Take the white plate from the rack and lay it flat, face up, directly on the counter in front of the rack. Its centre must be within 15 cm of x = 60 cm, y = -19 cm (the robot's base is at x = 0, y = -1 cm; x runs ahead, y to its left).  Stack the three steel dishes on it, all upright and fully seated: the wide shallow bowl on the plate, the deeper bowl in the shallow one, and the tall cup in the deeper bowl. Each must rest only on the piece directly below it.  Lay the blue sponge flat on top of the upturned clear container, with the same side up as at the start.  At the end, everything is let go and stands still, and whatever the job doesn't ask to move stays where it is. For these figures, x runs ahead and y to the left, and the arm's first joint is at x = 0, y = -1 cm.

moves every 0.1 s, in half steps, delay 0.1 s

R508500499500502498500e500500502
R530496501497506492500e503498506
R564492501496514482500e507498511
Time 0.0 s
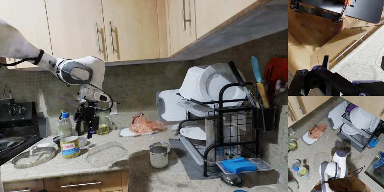C507 R422558419471596498420477556087e362459338

R611484500492524469500e512496519
R655472497491532457500e519494528
R693458494492540447500e526492535
R721442493493546440500e533490543
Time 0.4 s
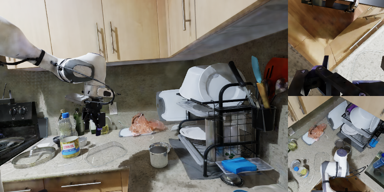C507 R437556419487599499425491565087e362459339

R743426493497550434500e540490548
R757408491500552428500e546490553
R763390492503552423500e553492556
R689416497504538445500e543494543
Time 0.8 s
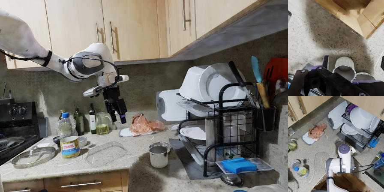C507 R471545418522598498444514581087e366458344

R685406497508536445500e547496545
R697386498513536438500e551498545
R721358497518536428500e558500548
R721346497522530425500e564502549
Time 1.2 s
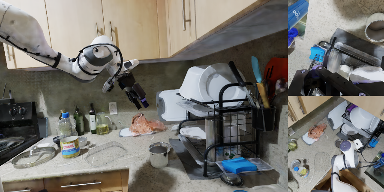C507 R499530417551586496467524591087e372457349

R706346503526524427500e570504548
R684354509526516431500e572506546
R663366516527508437500e571510542
R639380520526502445500e571512538
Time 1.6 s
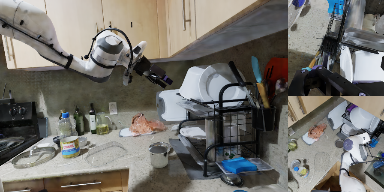C507 R527507416579562498486520597087e379458354

R619396521525496453500e568512535
R601414521522492459500e566514529
R585432521518490468500e561514525
R570448518515490474500e555514522
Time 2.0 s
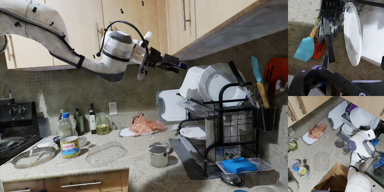C507 R542493419591541506488511599087e386459358

R556460516512490481500e548514519
R546470513508490485500e540512514
R533478510507492489500e531510511
R525484505503494492500e523508507
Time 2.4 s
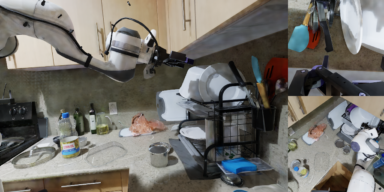C507 R549488420594532512485506599087e391460359

R519488504501496494500
R515490504
R513490505
R512490503
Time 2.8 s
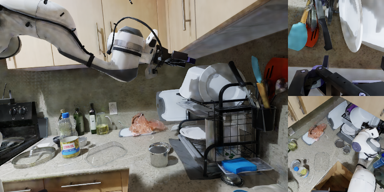C507 R550487421594531514484505599087e393461360

R510494501
R508496501
R504498502
hold
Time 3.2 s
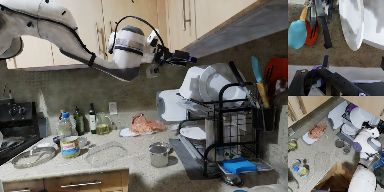C507 R551486421594529515483505598087e394461360

hold
hold
hold
hold
R522512514500500500460
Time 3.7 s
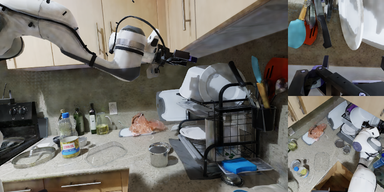C507 R552486421594529515483505598087e395461361

R545526527500500500460
R548526531500500500460
R565532539500498500460
R573532542500498500461
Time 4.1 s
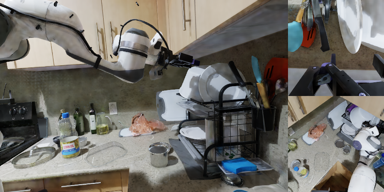C507 R555489424594530515483505598061e399463363

R569526539500498500471
R566522533502498500480
R564518529502498500490
R561512523
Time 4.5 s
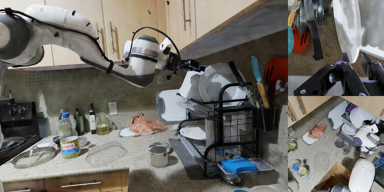C507 R564494428594530515482506598027e407467367

R561510521
R559510520
R556510518
R540506516
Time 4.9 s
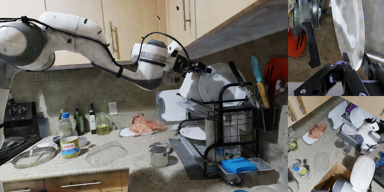C507 R572497430594530515483504598026e414472369

R526500513
R513496513
R506496513
R504498514498498500474
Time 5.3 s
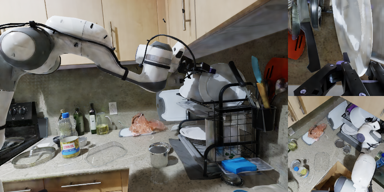C507 R576497430594529515483505598026e418474370

R502498514498498500474
R501500512498498500477
R502500504498500500486
R502500498498502500495
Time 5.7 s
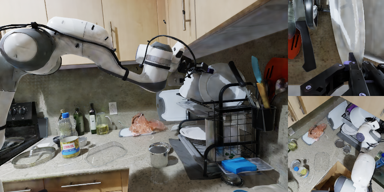C507 R576497432594529517481505598006e418475371

R502500496498502500495
R502502496500502500495
R502500496
R502502496
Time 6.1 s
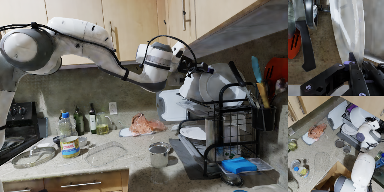C507 R576497432594529517481505598006e418475371

R502502496
R502500496
R492484499
R482466502
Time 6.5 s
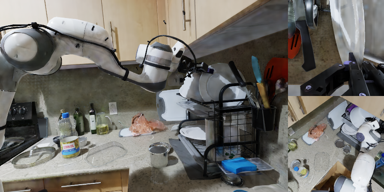C507 R576497432594529516481506598006e418475371

R458444501
R434422501
R401400493
R369390485
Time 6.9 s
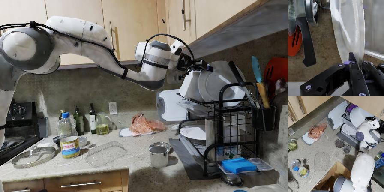C507 R574493432594529515483504598006e416473371

R383416483
R379442477
R379466477494498503495
R375476478494498503495
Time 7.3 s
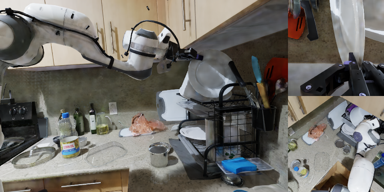C507 R563481431595528516483503598006e405466367

R367480477494498503495
R360482476494500501495
R358484476
R354488476
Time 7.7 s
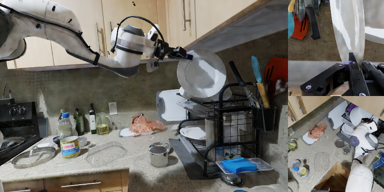C507 R550480430594530516482504598006e394461362

R354492476
R356494474
R356498474
R358502476
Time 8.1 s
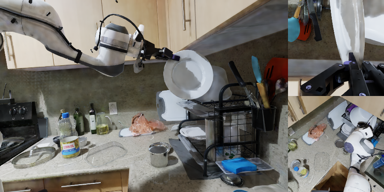C507 R535480428594531516482504598006e382458356

R365504477
R389500480497500494495
R401498481497500494495
R413496482497500494495
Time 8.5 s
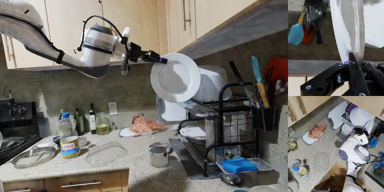C507 R522482426593532516482503598006e371457351

R420496485495500492495
R426494488495500492495
R434492489497500492495
R441490491497500492495
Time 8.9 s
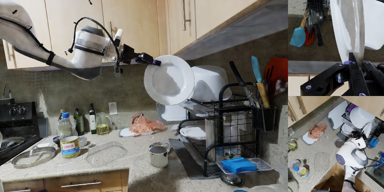C507 R514484425593533516482503598006e365458348

R445488490497500492495
R447486490497500492495
R447486492497500492495
R449486492497500490495
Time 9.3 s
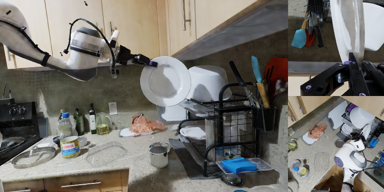C507 R511485424593533516482503598006e362458347

R455484493497500490495
R461484492497500492495
R467482494495500492495
R469482493495500492495
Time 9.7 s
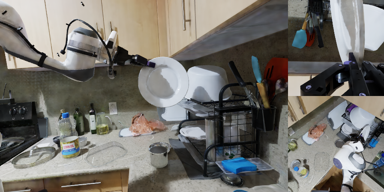C507 R509485424593532516482503598006e360458346

R469482495495498492495
R469482495495498492495
R471484495495498492495
R479488494497500494495
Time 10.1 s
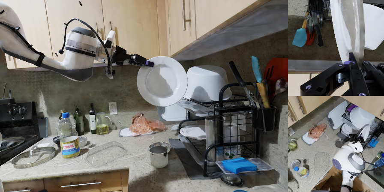C507 R507484424594531516482504598006e359459345

R489494495
hold
R506504499
R508504501
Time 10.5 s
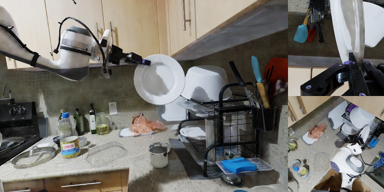C507 R504483423594529516482506598006e355459344

R508502501
R508500503
R506500503
R507500505
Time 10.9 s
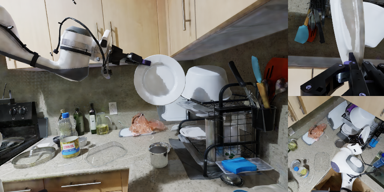C507 R505483423594529515482505598006e355459344

R507500505
R505498506
R505496506
R504494504
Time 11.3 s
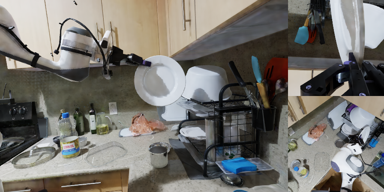C507 R505484423594530515483506598006e356459344

R504494504
R502496504
hold
hold
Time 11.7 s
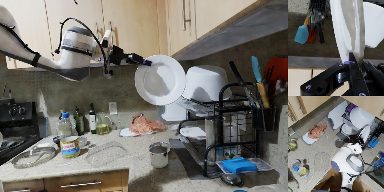C507 R506483423594530515483505598006e356459344

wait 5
R504524500494500503495e506498503
R514594498477502509495e528494513
R524690495453506515495e558490530
R522790483426508520495e590488548
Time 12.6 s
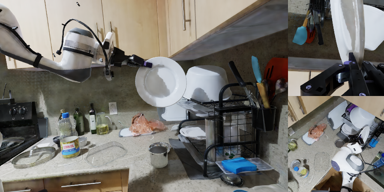C507 R507488424594531514482511598006e359459346

R513740487440506517495e575490540
R496772482427502516495e590496552
R476786468411494510495e602504565
R475714471428494506495e574504550
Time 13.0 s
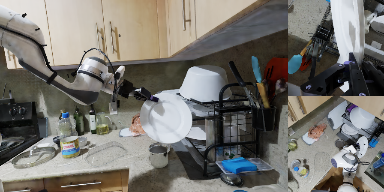C507 R510529421590543499481542589006e372457353

R456734467420486503495e588512565
R444728464413476498495e593522574
R425734462407466492495e596532586
R416718471415460492495e592538588
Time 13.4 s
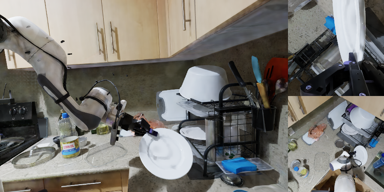C507 R505567417590543490472573562006e386460364

R420672483431460492495e575538578
R440606489451470491495e546528555
R466544486469482489495e517514528
R482500486481492490495
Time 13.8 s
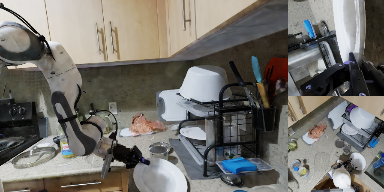C507 R495596416591540494463588531006e399465375

R488480485489496489495
R490474485491498491495
R490474483491498491495
R488474483491498491495
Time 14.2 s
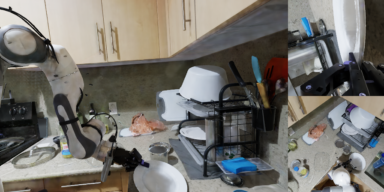C507 R494597416592539495464589527006e401467377

R488478483491498493495
R488482485492500497495
R492486487
R497490490
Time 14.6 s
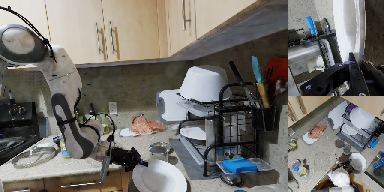C507 R493595415593536495466591524006e399466377

R499496492
R500500496
R500504500
R500506500
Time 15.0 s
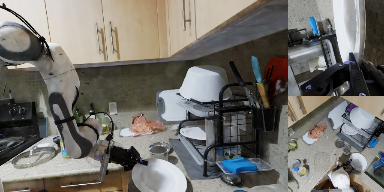C507 R493594414593535494467592523006e398465375

R500506502
R500506502
R500504504
R502504504
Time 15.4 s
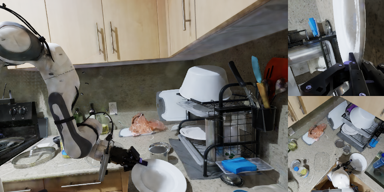C507 R493594413593536493467591523006e398465375

R502504504
R502504504
R502514504500498498495
R502526504
R503536506498498498495
R503542508498498496495
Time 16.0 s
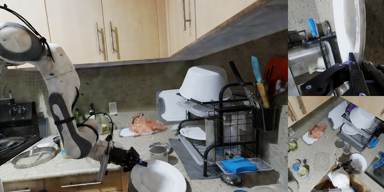C507 R492595413593536493466591523006e399466376

R505542509497496494495
R505542511499496494495
R506532513502496496495
R508522513504496496495
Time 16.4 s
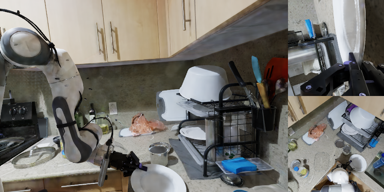C507 R492600412593535492467592519006e402468379

R508512513506496495521
R507504511506496495521
R505504511506496495520
R501510510506496499510
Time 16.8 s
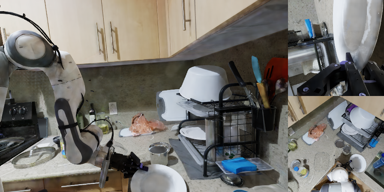C507 R493601413594534491468593518021e403469381

R499514508506496501500
R498514504
R498512502
R500508498
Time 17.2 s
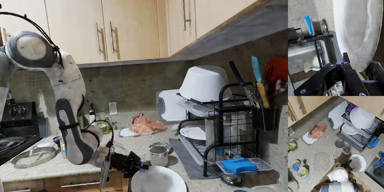C507 R493601414594533494469593520026e404470381

R500504498
hold
hold
hold
R500504500498500504500
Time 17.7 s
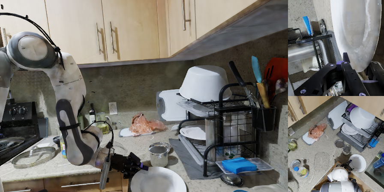C507 R492602414594534494468593520026e404470382

R498506502499500506500
R494510505497500510500
R493514507495500513500
R491514507494498515500
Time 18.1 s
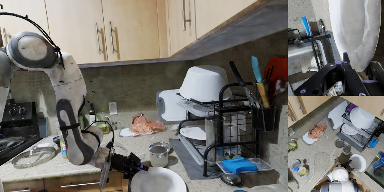C507 R492603415593535495466592521026e404470381

R489514507494498515500
R489512507494498515500
R487510508492500515500
R481508514493500513500
